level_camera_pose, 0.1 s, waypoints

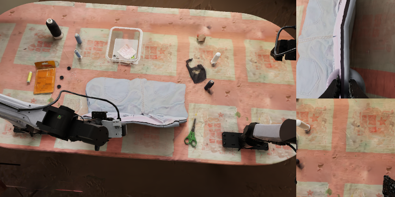R 506 641 408, 1 90 44, 100 2 -5, 94. L -106 763 181, 56 76 34, 5 38 -93, 9. Camera 945, 2 94 34, 100 -2 0
R626660352501590544600502495094 L473691295556576534505538407009

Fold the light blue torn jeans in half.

L475688300557582508495513401000
